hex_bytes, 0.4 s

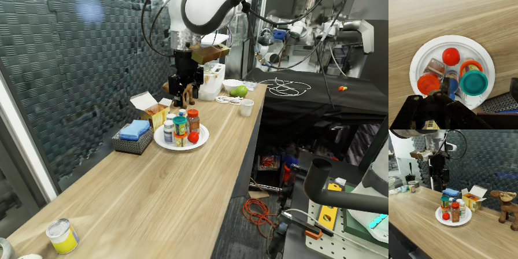R -21 281 641, 2 100 0, -61 1 -79, 72. Camera 470, 0 52 85, 100 0 0

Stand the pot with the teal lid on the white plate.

80C8028028008008001C0
